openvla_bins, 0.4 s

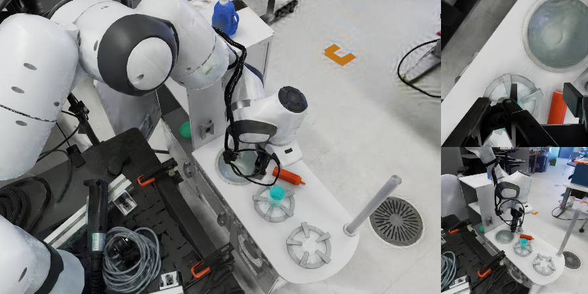R 112 56 1086, -13 46 88, 29 -83 47, 56. Camera 1113, 0 -52 -86

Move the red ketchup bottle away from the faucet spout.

162 133 140 125 134 136 163
